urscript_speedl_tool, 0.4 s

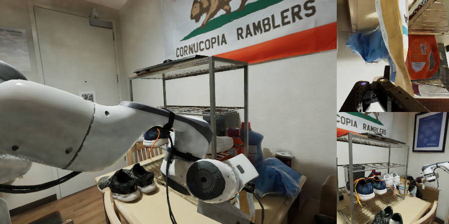R 216 326 549, 47 46 75, -82 -8 56, 73. Camera 514, -1 12 99, 100 6 0

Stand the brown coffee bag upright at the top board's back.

speedl(in_tool([0.032, -0.024, 0.004, 0.01, -0.19, -0.01]), a=5)
rq_move(40)
